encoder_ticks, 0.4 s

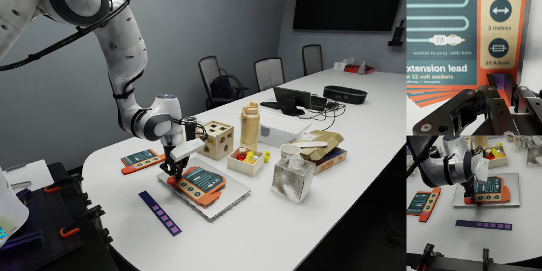R joints -1 45 1 -122 -11 171 -84, 546 24 54, 6 0 -100, -100 -5 -6, 18. Camera 123 -661 629, 57 69 -44, 77 -64 -2
2039,2565,2064,656,1927,3996,1098,18

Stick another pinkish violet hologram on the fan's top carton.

2040,2563,2064,654,1929,3996,1098,31
